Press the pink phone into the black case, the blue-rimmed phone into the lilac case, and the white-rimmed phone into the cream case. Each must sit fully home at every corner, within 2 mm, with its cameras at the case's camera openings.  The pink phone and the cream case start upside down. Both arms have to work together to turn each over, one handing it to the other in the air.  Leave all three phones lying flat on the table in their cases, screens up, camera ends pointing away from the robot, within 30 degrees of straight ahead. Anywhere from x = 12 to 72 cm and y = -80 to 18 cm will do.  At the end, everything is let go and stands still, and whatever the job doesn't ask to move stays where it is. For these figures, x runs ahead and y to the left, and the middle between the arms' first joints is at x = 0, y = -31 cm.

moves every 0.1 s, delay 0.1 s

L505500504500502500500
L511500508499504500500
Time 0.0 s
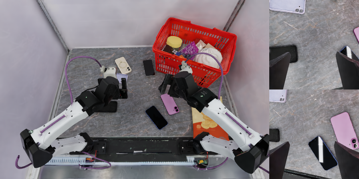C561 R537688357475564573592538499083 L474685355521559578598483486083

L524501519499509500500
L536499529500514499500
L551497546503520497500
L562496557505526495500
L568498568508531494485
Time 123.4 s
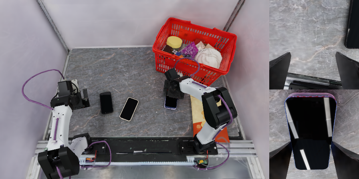C561 R552736367509593535598498480071 L415713345490586549598500520081

R500502499
R500502498
R500502499
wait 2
R501502500499501500514
R500502500499501500512
R500502500499500500511
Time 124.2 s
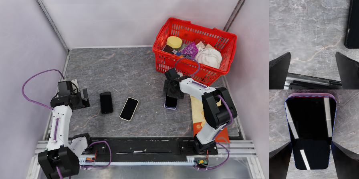C561 R552735368509593535598498480076 L415713345490586549598500520081

R501503498
R502504496
R501504496
R501503496
R501493502503500502500
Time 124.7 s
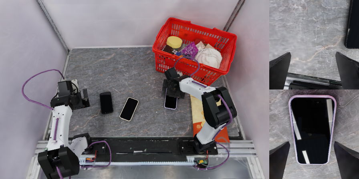C561 R552735368509593535598498480082 L415713345490586549598500520081

R500484507507500503500
R500484507507500503500
R499484507507500503500
R499488506506500503460
R499491505504500502460
R499492504504500502470
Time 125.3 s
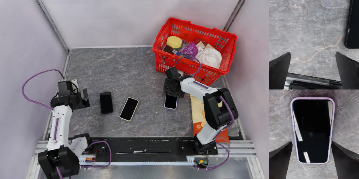C561 R552733369508592537598500480058 L415713345490586549598500520081

R499492504504500502500
R499493504504500502500
R499494503503500501500
hold
R501509497497499499500
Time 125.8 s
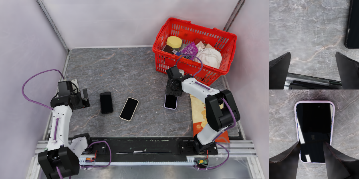C561 R551731370506591541598503479042 L415713345490586549598500520081

R502517495495499498500
R503521493493499497500
R503525493492500496500
R503527492491500496500
R504526491491500496500
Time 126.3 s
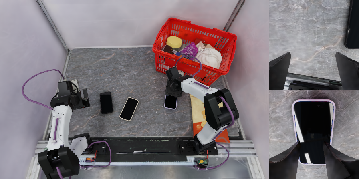C561 R552735369507592537598500480042 L415713345490586549598500520081

R503522492492500496500
R503519493493500497500
R502515494495500497500
R502511495496500498500
R502511496496500498500
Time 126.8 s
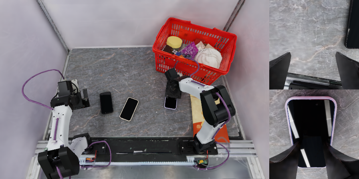C561 R552738368509594534598498480042 L415713345490586549598500520081

R502511496496500498500
R502511496496500498500
R502511495496500498500
R502510496496500498500
R502510496496500498500
R502510496496500498500
R502510496496500498500
R502510496496500498500
R502510496496500498500
R502510496496500498500
R502510496496500498500
R502510496496500498500
R502510496496500498500
R502507494496500498500
R503504493496500498500
R504497490496500498500
R505490487496500498500
R506477483496500498500
R508465479497500498500
R513449477500498500514
R517438477503496502514
R524443475505492503524
R529454472505489502515
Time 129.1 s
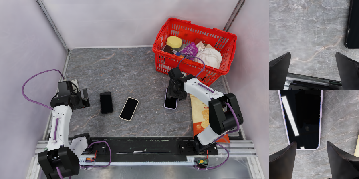C561 R556726361509594533598497481057 L415713345490586549598500520081

R531467470504486502511
R524483471501487500500
R520490473501486500513
R515494476503486499513
R515496477504487499509
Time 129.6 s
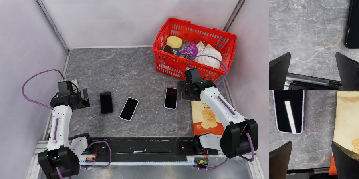C561 R567715354502591541600501491077 L415713345490586549598500520081

R514494482505489500500
R510493487504490500500
R507495490503491500500
R504498491501492500500
R503499491502493500500
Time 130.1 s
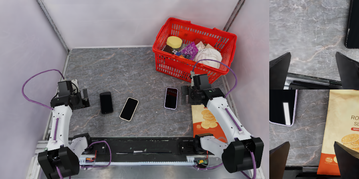C561 R572713348499588547600501501082 L415713345490586549598500520081

R504499491502494500500
R504498490503494500500
R504497491504494500500
R502498493503495500500
R500499495501496500500
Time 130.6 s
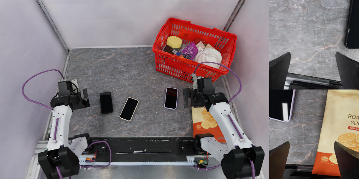C561 R574713346497587550600500506082 L415713345490586549598500520081

R499499498500497500500
hold
hold
R499500498
hold
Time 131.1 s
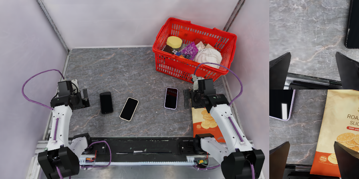C561 R574713345496586551600499508082 L415713345490586549598500520081

hold
hold
hold
hold
hold
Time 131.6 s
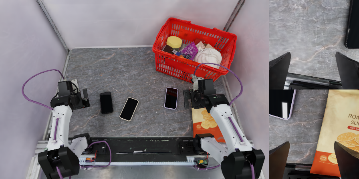C561 R574713345495586550600500509082 L415713345490586549598500520081

hold
hold
hold
hold
hold
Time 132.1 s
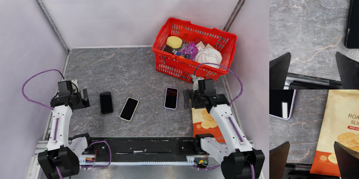C561 R574713344495586550600500509082 L415713345490586549598500520081

hold
hold
hold
hold
hold
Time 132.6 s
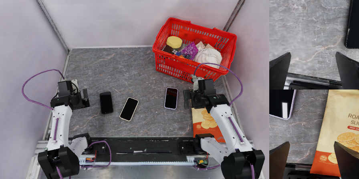C561 R574713344495586550600500509082 L415713345490586549598500520081

done
